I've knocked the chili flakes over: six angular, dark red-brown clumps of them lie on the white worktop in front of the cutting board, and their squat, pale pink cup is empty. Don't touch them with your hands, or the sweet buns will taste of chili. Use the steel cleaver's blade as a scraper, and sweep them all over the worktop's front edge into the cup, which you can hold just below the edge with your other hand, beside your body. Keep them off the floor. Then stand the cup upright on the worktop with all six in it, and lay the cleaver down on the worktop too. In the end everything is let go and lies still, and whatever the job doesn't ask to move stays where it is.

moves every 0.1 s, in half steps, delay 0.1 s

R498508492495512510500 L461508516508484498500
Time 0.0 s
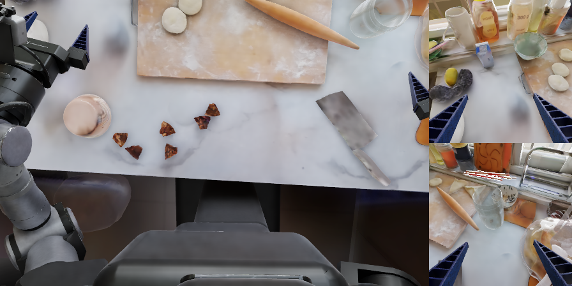C599 R604668266471557577593498536104e619585159 L418668290520557580597502474104e407657178

R493516482487524521500 L422516533516468497500
R486526473482536533500 L392526531520460499500
R484530469478546539500 L379524525526460500500
R484534463477548542500 L382524509528466502500
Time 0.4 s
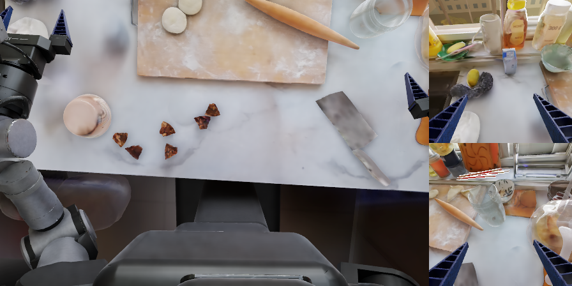C599 R603671263477559577597519514104e619583159 L402670296502545589600504496104e413660175

R482532463477546542500 L391524495528470506500
R484532465477548542500 L413520481529480508500
R482532465477546542500 L432518472527488510500e478484441
R482534465477546542495 L457522459525498512500e441460425
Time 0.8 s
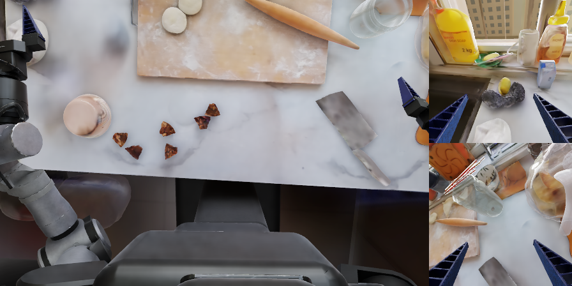C599 R600677257485565574587544479104e618581159 L384672296485526595599507514104e419662169

R484536463475548542495 L483526453521508513500
R482534463475548542495 L507536445515516509500
R489520477486526525500 L514532459506514506500
R491522477488526525500 L527540448504518506500
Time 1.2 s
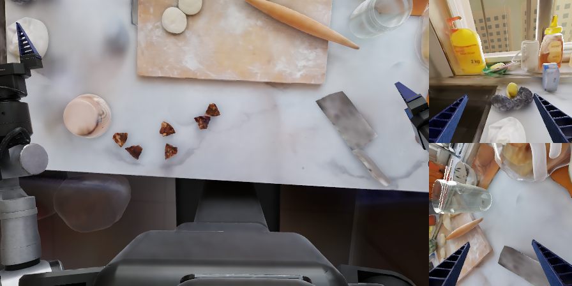C599 R597684250488574567555561443099e619580161 L379674287488506599599512511104e399646156

R488530469480542535500 L554538429508530504500
R488532465477548542500 L572558405504540504500
R482530467477548542500 L591566384498546496500
R486532467477548542500 L600568372491550491500
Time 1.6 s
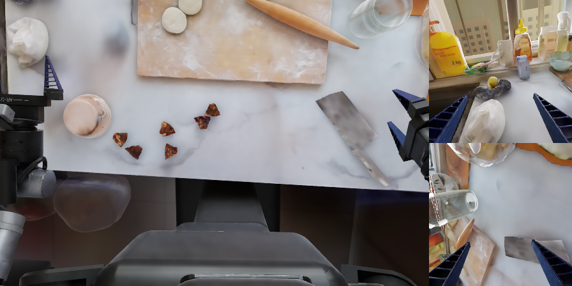C599 R594689243487579559518561423098e619581162 L391682272512499599598513488104e387633155

R486532467477548542500 L590560374489544489500
R486532467477548542500 L577548383487538489500
R486532467477546542500 L555534410489528491500
R486532465477546542500 L536524436492518493500
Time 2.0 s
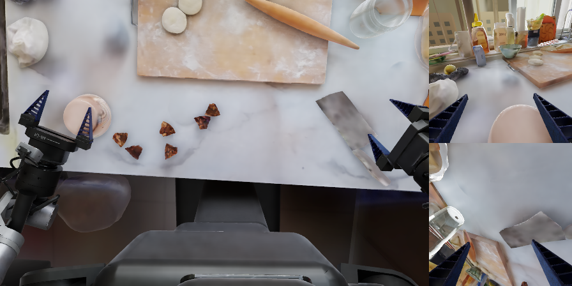C599 R591695237482584552476547415098e620582163 L408691250539503592592505461104e385628155

R488534465476548540495 L518510469496510496500
R488532465476548540495 L503504490
R488528471480542535500
R492526474484536531500
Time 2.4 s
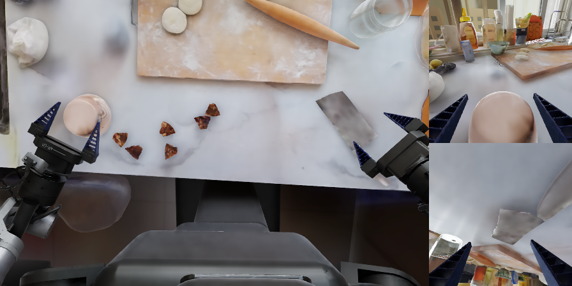C599 R588702230472585545433516427094e621584168 L412694242547505588588500453104e384627155

R493518482487526523500
R497512486491516515500
R498504494496508506500
R502504498
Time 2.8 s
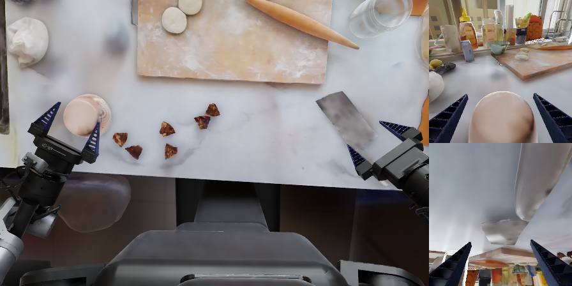C599 R586705226467584543421500439094e621585172 L412694242547505588588500453104e384627155

hold
hold
hold
hold
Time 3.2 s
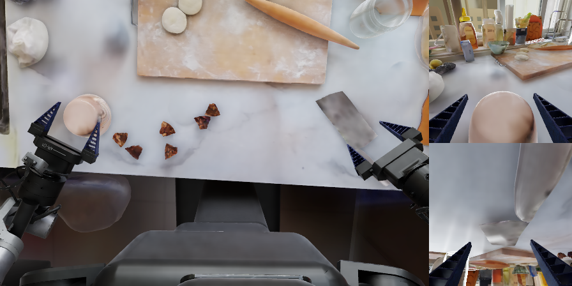C599 R586705226467584543420500439094e621586171 L412694242547505588588500453104e385628155

R498506494496500498500 L502510498
R497514488492502495500 L504518496500498500500
R494516492494502496494 L504524498
R494516498498500500494 L502522500
R496516498500498500493 L500518502
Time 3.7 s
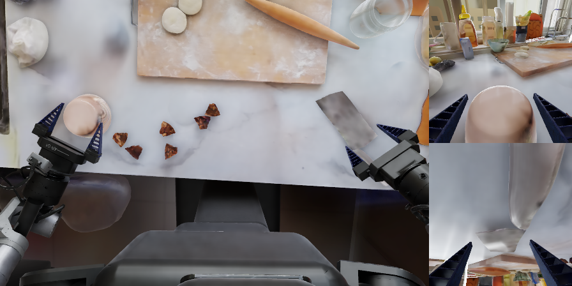C599 R586708224469586540420499440090e621588169 L413697242547505588588500453104e386631155

R500514498 L500516500
R500510500 L500512500
R500508500 L500510500
R500504500 L500506500
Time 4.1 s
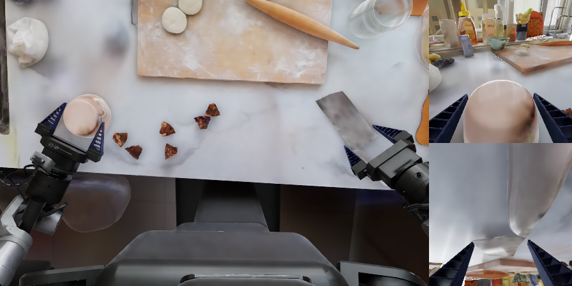C599 R586711224469586540420499440086e622590169 L413700242547505588588500453104e387633156

hold
hold
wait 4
R500502500
R500504500
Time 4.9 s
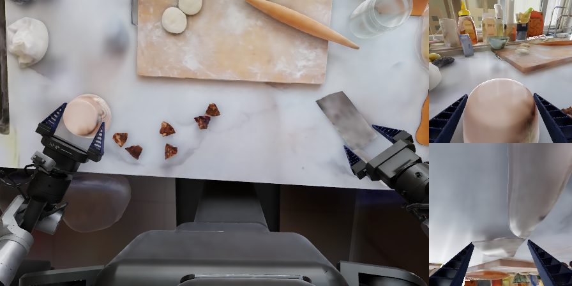C599 R586711224469586540420500440086e622591169 L413701242546505588589500454104e388634156

R500506500
R500508500
R500508500
R500500500
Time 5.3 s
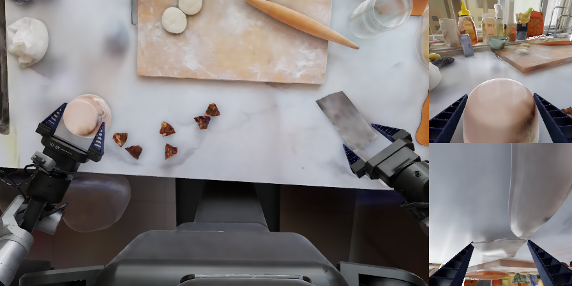C599 R585712225469586541420500439085e622592169 L413701242546505588589500454104e388634156

R500500500500500500500
R496502502
R498498500
hold
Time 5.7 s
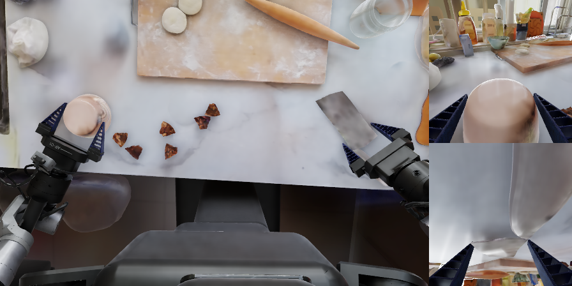C599 R585712225469586541420500439085e622592169 L413701242546505588589500454104e388634156

hold
hold
hold
hold
R500498500500500500488
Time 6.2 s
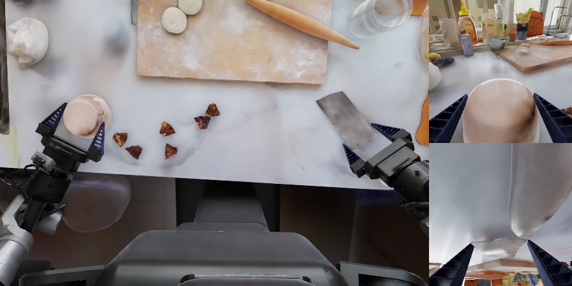C599 R585712225469586541420500440085e622592169 L413701242546505588589500454104e388634156

R500496500500500500488 L498500500
R500494500500500500493 L498500500500502498500
R500496500500500500460 L500500500500502498460
R500498500500500500460 L500502502500500500460
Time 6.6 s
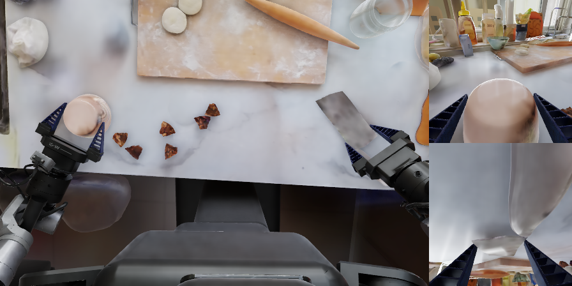C599 R585711225469586541420500440073e622591169 L413701242547504588588499453101e388634156

R498500500500500500460 L500502500500500500460
R498500502500500500460 L498502500500500500460
R500500502500500500460 L498500500500500500460
hold
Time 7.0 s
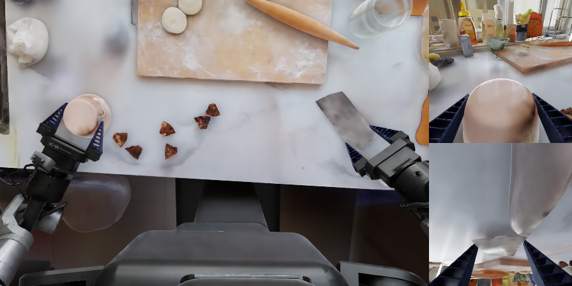C599 R585711225469586540420500439072e622591169 L413701242547504588588500453098e388634157

hold
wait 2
R498494500500498500490 L498482496
R496488500 L496466492
R490482501502494500490 L497446484500500496490
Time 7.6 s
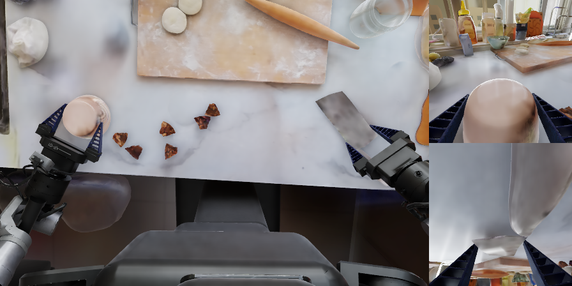C599 R585710225469586540421500439072e622590170 L412699241547505588588500453098e387632156

R488480499502492500490 L499438478500500494490
R488478499500492500490 L504452462482498473490
R488478499500492500490 L509468449467496452490
R484480501502492502490 L516480439463498444490
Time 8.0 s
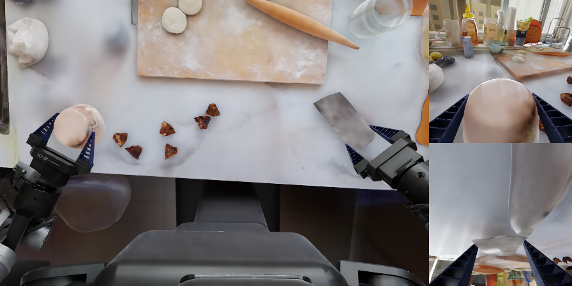C599 R583706225467586539424500435072e621586172 L411690235546508588588483455098e382621152

R480484499502494502490 L516484437463498444490
R476486499500492500490 L514486437463498444490
R472488500500490500490 L514486437463496444490
R468490502502488500490 L514486437463496446490
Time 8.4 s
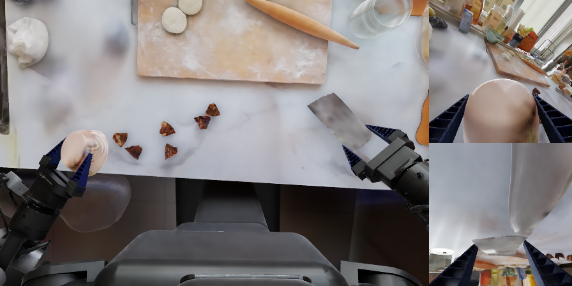C599 R579703225465585538427501431072e621583174 L414688222549513586572438469098e380612152

R466492500502486500490 L514486437463498446490
R460494504502486500490 L516492441461496446490
R458498503500488500490 L517498445461496446490
R454496505502488500490 L517502451461492446490e507502484
